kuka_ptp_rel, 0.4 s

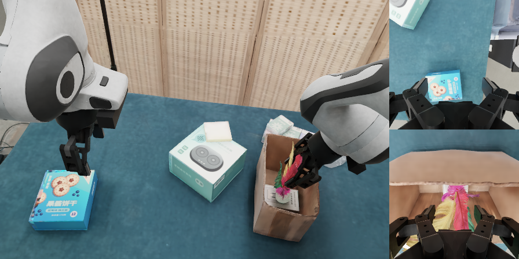R joints 6 0 -6 -143 38 139 20, 463 -186 145, 4 41 -91, -100 10 0, 62. L joints 0 -42 0 -153 1 113 44, 334 254 316, 3 1 -100, -100 -1 -3, 85. Camera -39 31 803, 69 5 -73, 10 -99 3

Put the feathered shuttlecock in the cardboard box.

R: PTP_REL {A1 -2.77, A2 -8.45, A3 -1.58, A4 3.86, A5 -7.76, A6 -11.55, A7 6.09}
R: GRIP(62.4)
